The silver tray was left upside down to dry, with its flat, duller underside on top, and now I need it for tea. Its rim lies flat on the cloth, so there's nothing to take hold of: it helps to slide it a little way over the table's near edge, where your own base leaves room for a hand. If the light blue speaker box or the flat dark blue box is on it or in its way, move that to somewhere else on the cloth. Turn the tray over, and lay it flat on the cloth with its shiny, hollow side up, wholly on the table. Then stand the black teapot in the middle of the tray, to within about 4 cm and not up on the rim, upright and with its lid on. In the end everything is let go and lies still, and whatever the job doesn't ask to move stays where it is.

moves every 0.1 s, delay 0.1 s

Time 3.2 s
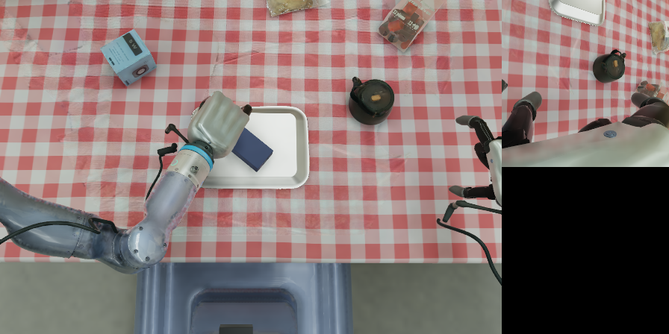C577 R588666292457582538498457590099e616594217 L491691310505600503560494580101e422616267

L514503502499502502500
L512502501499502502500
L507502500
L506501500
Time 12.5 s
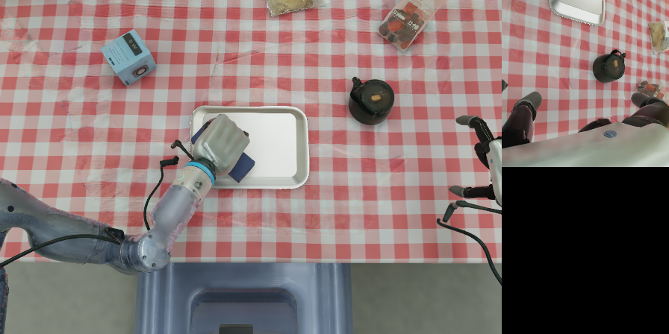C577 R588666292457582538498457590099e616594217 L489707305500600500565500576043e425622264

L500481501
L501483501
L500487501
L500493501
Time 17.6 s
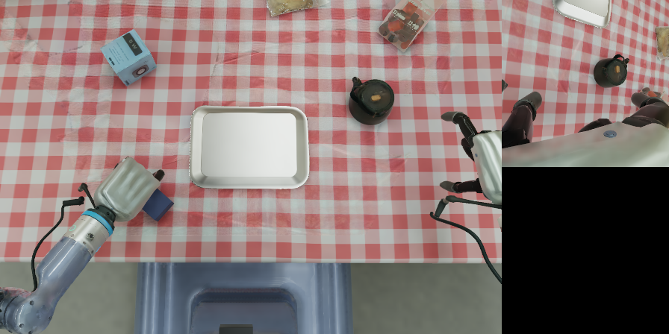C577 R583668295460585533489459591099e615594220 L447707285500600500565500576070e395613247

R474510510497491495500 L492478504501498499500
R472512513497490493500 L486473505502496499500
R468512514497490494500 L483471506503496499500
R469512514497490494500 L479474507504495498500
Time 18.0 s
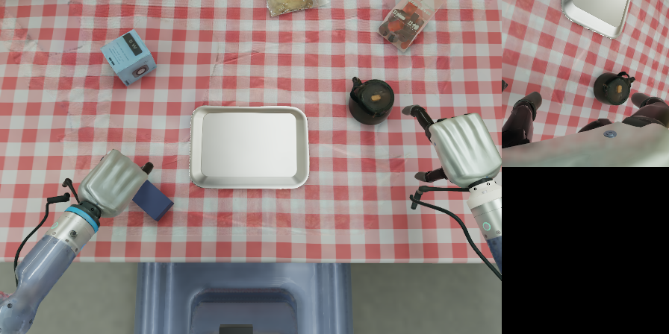C577 R570673300465591524470466589099e613594229 L443696287502600503562497578070e391603246

R470512513497490493500 L474476509504494498500
R470511513497490493500 L471477509504493498500
R480507508498493496500 L481484506503496499500
R480507509498493496500 L480485506503496499500
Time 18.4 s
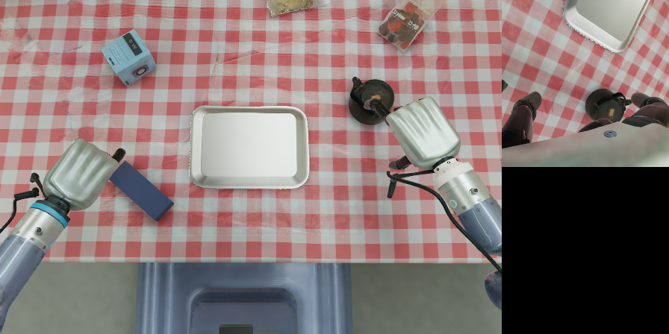C577 R560677305471594516456472585099e610594238 L433687290504600508556491583070e387596242

R476510511497491494500 L476481507504494498500
R471511513497490494500 L470478509505493498500
R481508510498494495500 L480485506503496499500
R479508510498493495500 L481486506503497500500
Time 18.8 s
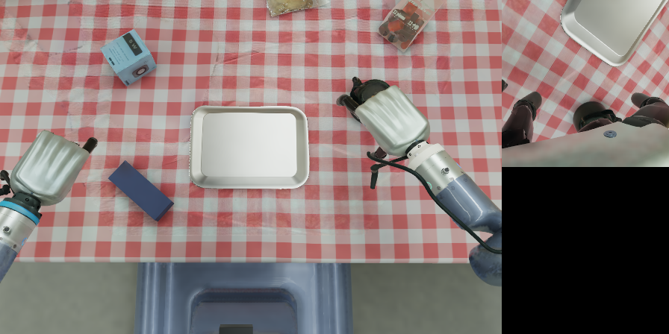C577 R551681309478597510445479581099e606594246 L424680292507599513549485586070e385590239

R473511512497490494500 L481484507503496498500
R468511514497489493500 L477483508504495499500
R469512514497490492500 L484488506503496500500
R468512514497489492500 L489492504502498500500
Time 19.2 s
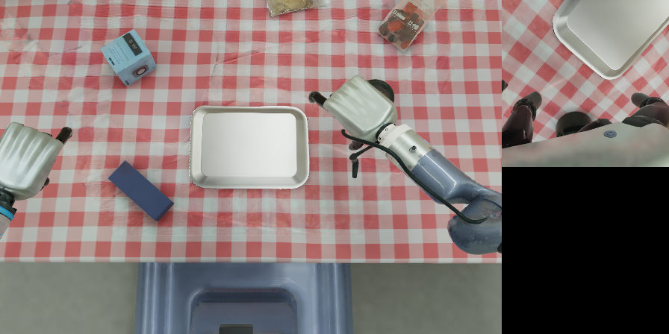C577 R541685314486599504434487574099e600594253 L418675294509598517544481588070e384586237

R469512513497489493500 L493494503501498499500
R469512514497489493500 L495496502
R468513513497488492500 L498498501
R469512512498488491500
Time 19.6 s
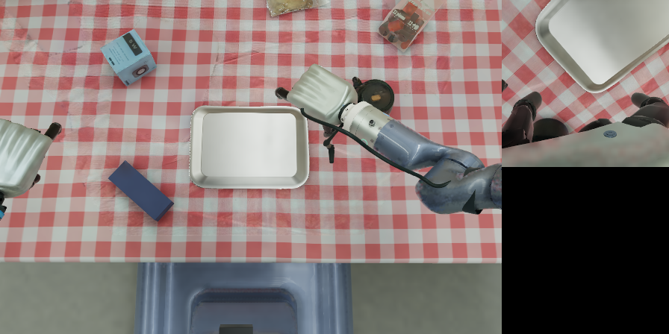C577 R527691321497600497421499562099e587594264 L415673295509598519542480588070e384585236

R470513512498489491500
R470513513497489492500
R471513512498488492500
R483508507500491493500
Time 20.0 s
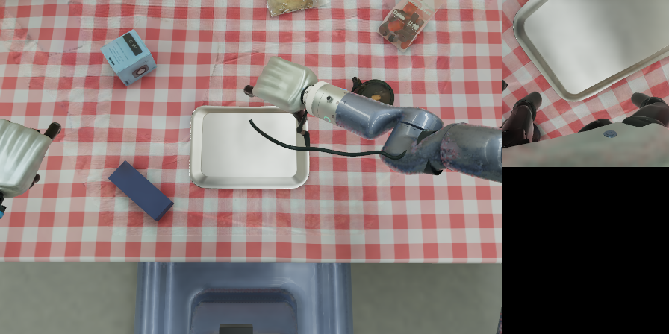C577 R516695325506600493415509551099e574594271 L415673295509598519542480589071e384584236

R486507505500493495500
R486508507499494495500
R483507506500492495500
R486505505500493496500
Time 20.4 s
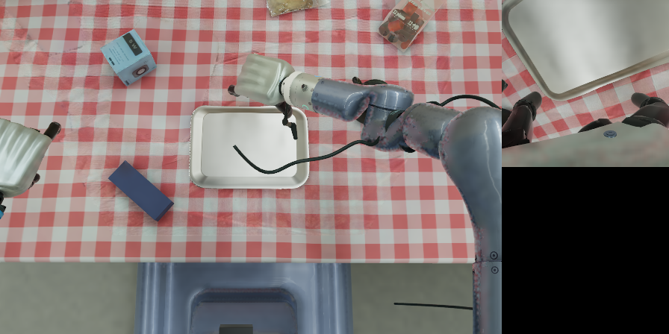C577 R508699328515599492411517542099e561596274 L415673295509598519542479589071e384584236

R490504504500495496500
R492504503500496497500
R495503501
R496503501500498499500
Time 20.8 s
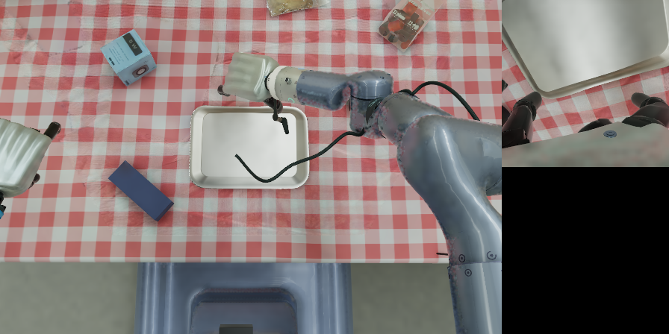C577 R506700330518598492410520538099e554597275 L415673295509598519542479589071e384584236

R494502502499498499500
R493502502500497498500
R493503501500496498500
R495503501499497498500
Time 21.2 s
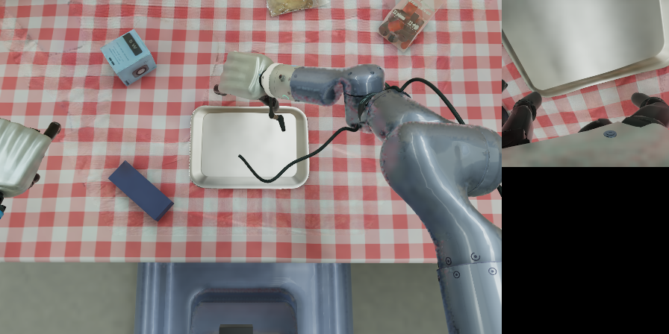C577 R503701331520598492409522536099e550599274 L415673295509598519542479589071e384584236

R498502500
hold
hold
hold
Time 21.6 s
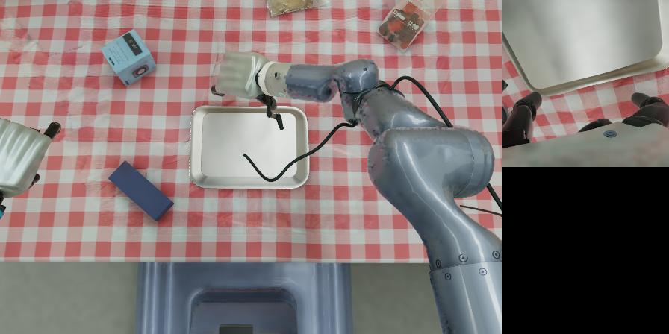C577 R503701331521597492409523534099e549601274 L415673295509598519542479589071e384584236

R499504499
R500508499
R501515497
R502521495
R503519489
